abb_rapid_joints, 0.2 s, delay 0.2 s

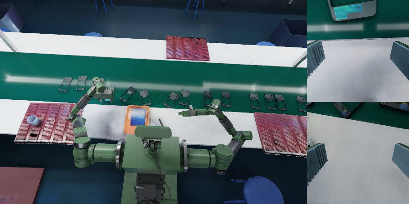R joints 147 -49 -120 -122 78 100 48, 390 -240 89, 35 44 -83, 32 -89 -33, 86. L joints -133 -61 125 -113 -58 124 -52, 469 394 61, 0 -3 -100, -3 -100 3, 86. Camera -193 2 1247, 50 1 -87, 5 -100 2
T_ROB_R: MoveAbsJ [147.3,-48.8,-119.6,-122.5,77.9,100.0,47.5], vmax, fine, tool0;
T_ROB_R: g_MoveTo 85.8;
T_ROB_L: MoveAbsJ [-132.7,-60.6,124.9,-113.2,-57.8,123.9,-51.6], vmax, fine, tool0;
T_ROB_L: g_MoveTo 85.9;

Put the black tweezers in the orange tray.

T_ROB_R: MoveAbsJ [157.2,-73.6,-135.1,-106.8,75.8,114.4,57.4], vmax, fine, tool0;
T_ROB_R: g_MoveTo 85.0;
